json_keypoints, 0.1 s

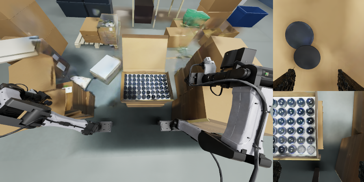R 273 -353 334, 43 3 -90, -1 -100 -4, 94. L 206 724 118, 1 19 -98, 85 -52 -10, 53. Camera 57 -1 752, 34 -1 -94, -2 -100 1
{"right": {"points": [221.0, -356.2, 442.5, 273.6, -295.8, 336.5, 272.5, -409.7, 332.4]}, "left": {"points": [205.8, 700.8, 236.2, 237.3, 704.9, 114.9, 175.6, 743.0, 122.0]}}

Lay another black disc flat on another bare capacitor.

{"right": {"points": [220.9, -356.1, 442.7, 273.5, -295.6, 336.8, 272.5, -409.5, 332.6]}, "left": {"points": [198.6, 711.4, 228.7, 231.5, 719.6, 107.8, 167.7, 755.9, 115.5]}}
